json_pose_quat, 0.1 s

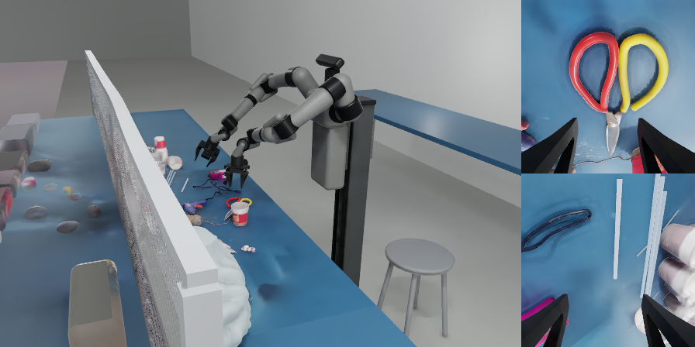R 449 -404 126, 42 -27 -87, 81 -32 49, 59. L 360 -138 91, 10 11 -99, -81 58 -2, 49. Camera 938 1687 843, -33 -88 -34, -93 36 0
{"right": {"position": [0.449, -0.404, 0.126], "rotation": [0.236, 0.807, 0.531, 0.105], "gripper": 0.059}, "left": {"position": [0.360, -0.138, 0.091], "rotation": [0.071, -0.455, 0.887, 0.027], "gripper": 0.049}}

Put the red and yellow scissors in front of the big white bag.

{"right": {"rotation": [0.237, 0.807, 0.531, 0.105], "gripper": 0.060}, "left": {"position": [0.357, -0.136, 0.081], "rotation": [0.071, -0.455, 0.887, 0.036], "gripper": 0.050}}
